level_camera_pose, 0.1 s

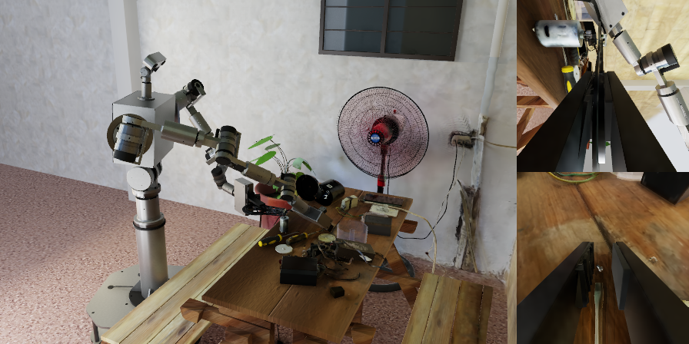R 280 857 1697, 59 66 47, 62 0 -78, 18. L 9 780 1730, 59 0 -81, 0 -100 0, 6. Camera 875, 0 34 94, 100 0 0
R570714674559566547562500422018 L502695683559500419500400500006

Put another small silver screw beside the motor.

R570714674559566547562500422013 L502695683559500419500400500000
